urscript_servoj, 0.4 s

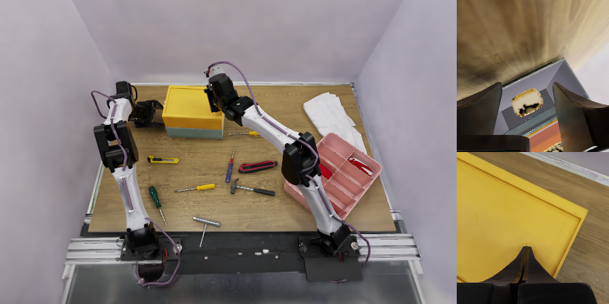R joints 40 138 129 -21 13 7, 527 94 164, 79 37 -49, 42 -91 0, 0. L joints 13 143 120 -46 29 -74, 552 322 30, 40 -40 -83, 89 -4 45, 60. Camera -165 43 961, 50 -1 -87, -1 -100 0
servoj([0.7031, 2.4087, 2.2527, -0.3588, 0.2317, 0.1218]) # right
rq_move(255) # right
servoj([0.2318, 2.4980, 2.0869, -0.7988, 0.4978, -1.2937]) # left
rq_move(76) # left

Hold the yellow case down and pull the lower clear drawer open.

servoj([0.7030, 2.4036, 2.2109, -0.3218, 0.2316, 0.1217]) # right
servoj([0.2124, 2.4419, 1.9982, -0.7308, 0.4847, -1.2955]) # left
